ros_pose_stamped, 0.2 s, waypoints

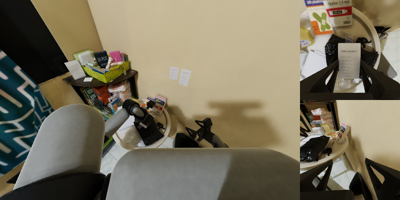R 378 -212 107, 80 51 -31, 54 -84 0, 89. L 414 79 116, 32 -25 -91, -62 -79 0, 56. Base. Camera 65 59 663, 70 0 -72, 0 -100 0
right_pose: {position: {x: 0.3784, y: -0.2124, z: 0.1066}, orientation: {x: -0.777, y: -0.225, z: -0.564, w: 0.165}}
right_gripper: {position: 0.0890}
left_pose: {position: {x: 0.4142, y: 0.0787, z: 0.1159}, orientation: {x: 0.924, y: -0.320, z: 0.198, w: 0.066}}
left_gripper: {position: 0.0557}
base: {forward: 0.0000, left: 0.0000, turn_left: 0.000}

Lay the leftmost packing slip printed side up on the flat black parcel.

right_pose: {position: {x: 0.3784, y: -0.2123, z: 0.1063}, orientation: {x: -0.777, y: -0.225, z: -0.564, w: 0.165}}
left_pose: {position: {x: 0.4117, y: 0.0807, z: 0.1099}, orientation: {x: 0.926, y: -0.323, z: 0.187, w: 0.057}}
left_gripper: {position: 0.0516}
